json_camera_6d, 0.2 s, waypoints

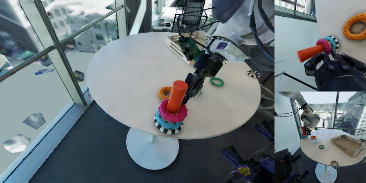R 153 33 452, -53 83 16, 54 18 82, 25. Camera 438, 0 -70 -71
{"arm": {"position": [0.153, 0.033, 0.452], "rotation": [-0.655, -0.526, 0.543, 0.536, 0.183, 0.824], "gripper": 0.025}}

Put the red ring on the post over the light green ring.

{"arm": {"position": [0.148, 0.034, 0.458], "rotation": [-0.663, -0.526, 0.534, 0.523, 0.185, 0.832], "gripper": 0.000}}
